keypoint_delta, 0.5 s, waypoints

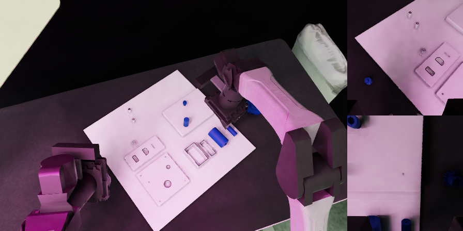R 173 721 356, -8 99 11, 78 0 63, 32. L -184 675 165, 13 73 67, 99 -10 -8, 32. Camera 757, 0 88 47, 100 0 0

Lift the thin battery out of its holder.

R496514501508501497501501491 L567508449548412533563405560
